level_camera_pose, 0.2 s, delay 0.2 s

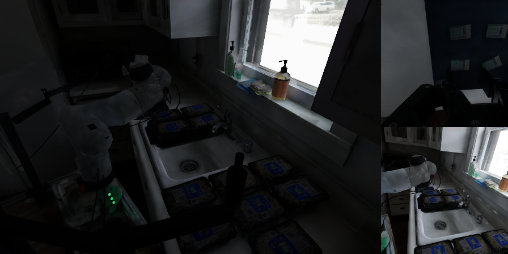R -350 640 1310, -14 99 -4, 26 0 -96, 40. Camera 673, 0 53 85, 100 0 0
R413660578486599496526500404040

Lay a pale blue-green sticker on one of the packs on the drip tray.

R412661578486599496526500404040
